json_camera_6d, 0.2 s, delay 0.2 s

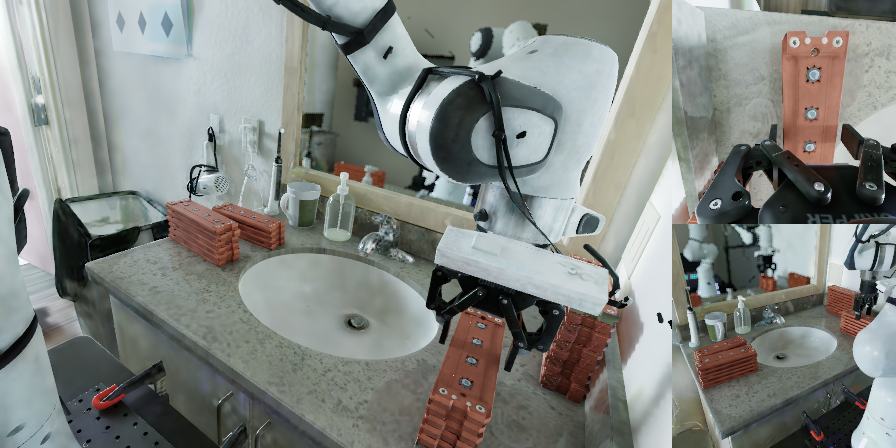R 174 159 443, -10 92 38, -86 -27 43, 74. Camera 401, 11 -92 -38
{"arm": {"position": [0.174, 0.159, 0.443], "rotation": [-0.493, 0.287, -0.821, -0.864, -0.268, 0.425], "gripper": 0.074}}

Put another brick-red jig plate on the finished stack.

{"arm": {"position": [0.168, 0.146, 0.441], "rotation": [-0.490, 0.285, -0.824, -0.866, -0.270, 0.421], "gripper": 0.088}}
